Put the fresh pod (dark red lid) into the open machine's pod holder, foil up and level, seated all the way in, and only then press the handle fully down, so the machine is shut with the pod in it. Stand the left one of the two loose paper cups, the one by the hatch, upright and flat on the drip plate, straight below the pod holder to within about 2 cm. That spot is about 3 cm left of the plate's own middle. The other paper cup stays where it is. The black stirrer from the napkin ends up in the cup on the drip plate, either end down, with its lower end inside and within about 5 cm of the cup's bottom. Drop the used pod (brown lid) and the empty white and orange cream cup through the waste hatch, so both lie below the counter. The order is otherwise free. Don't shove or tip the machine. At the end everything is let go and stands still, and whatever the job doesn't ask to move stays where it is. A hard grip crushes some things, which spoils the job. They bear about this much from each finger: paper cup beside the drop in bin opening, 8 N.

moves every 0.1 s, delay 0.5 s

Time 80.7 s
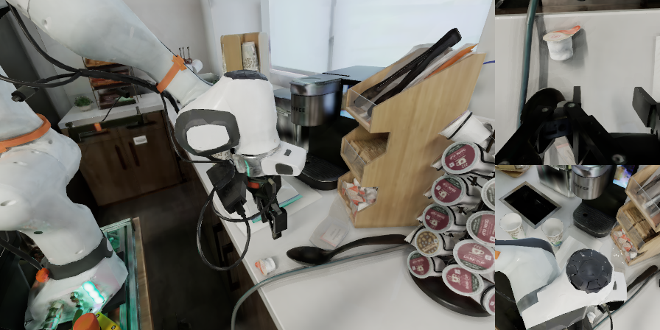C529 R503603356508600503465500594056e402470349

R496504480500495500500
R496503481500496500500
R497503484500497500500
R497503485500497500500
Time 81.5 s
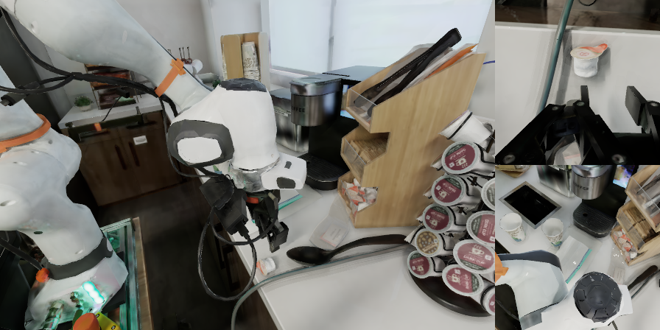C529 R501605347507600504456499590042e402470348

R499502491
R500501494
R500501495
R500501496
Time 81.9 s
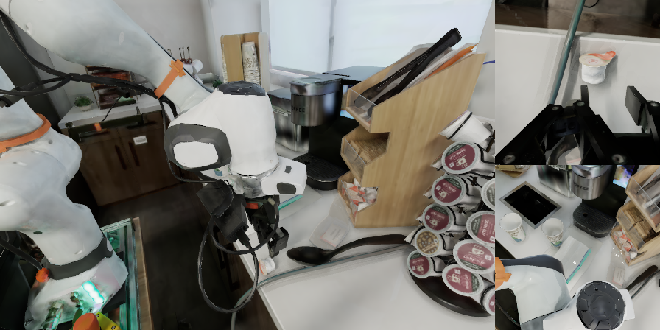C529 R501606344507600505453499588042e402470347

R500501496
R500501496
R500501497
hold
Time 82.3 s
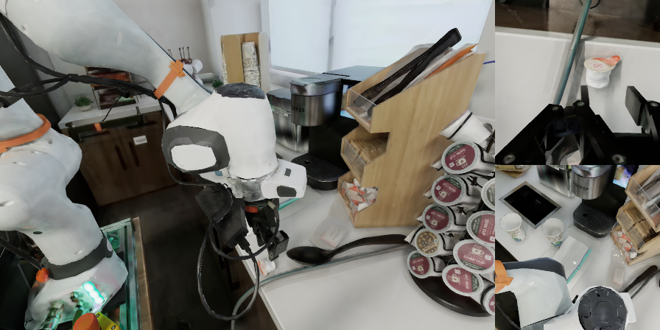C529 R500606342507600505452499588042e402470347

hold
hold
hold
hold
hold
